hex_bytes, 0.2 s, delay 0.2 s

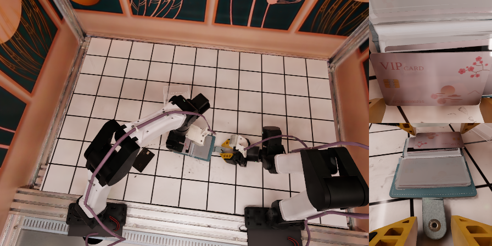R 156 852 215, -87 44 22, 26 3 97, 29. L -13 846 273, -7 100 2, -30 0 -95, 84. Camera 868, 1 93 36, 100 -1 0

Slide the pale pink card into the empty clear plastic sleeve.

8008008007F98037FECB980D8027FC8008008002C1
